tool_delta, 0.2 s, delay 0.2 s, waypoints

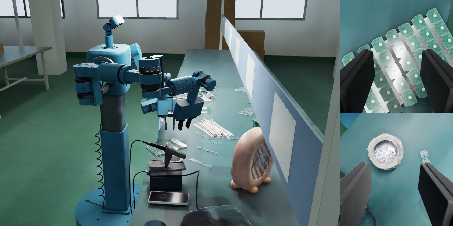R 69 623 1515, -19 94 29, 83 -1 56, 38. L 1 735 1768, 2 88 -47, -99 -3 -10, 37. Camera 862, 0 34 94, 100 0 0

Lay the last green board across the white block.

R500500500500500500499 L510518474493493519501
